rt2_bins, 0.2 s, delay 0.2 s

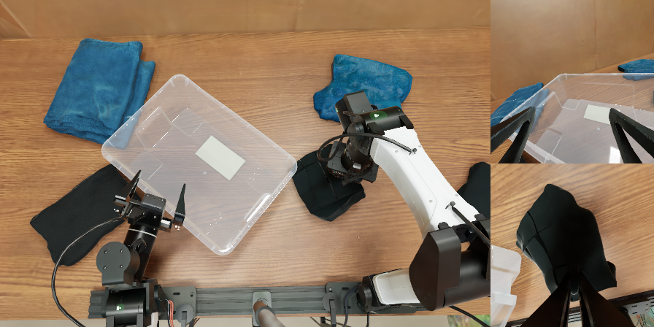R 272 -198 112, -3 -1 -100, -35 -94 2, 9. L 239 207 188, 96 -27 -5, -27 -94 -21, 92. Camera 30 35 898, 33 -1 -94, -3 -100 0

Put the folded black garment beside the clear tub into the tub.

0 128 129 128 128 128 128 255 128 128 128 128 128 128 0
